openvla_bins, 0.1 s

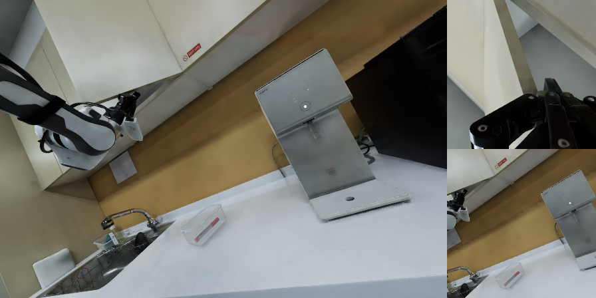R -371 -231 607, 25 -83 49, -33 40 85, 0. Camera 274, -45 -89 3

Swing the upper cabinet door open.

134 124 113 129 128 129 1
